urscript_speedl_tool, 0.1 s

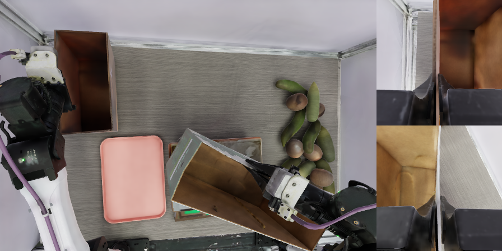R 214 469 -92, -72 54 44, 43 -14 89, 5. L -222 629 95, -8 68 73, 100 7 5, 4. Camera 852, 17 99 -1, 99 -17 0

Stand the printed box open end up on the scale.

speedl(in_tool([0.015, 0.021, 0.042, -0.07, 0.06, -0.05]), a=5) # right
rq_move(255) # right
speedl(in_tool([-0.062, 0.000, 0.034, 0.02, -0.07, 0.00]), a=5) # left
rq_move(255) # left
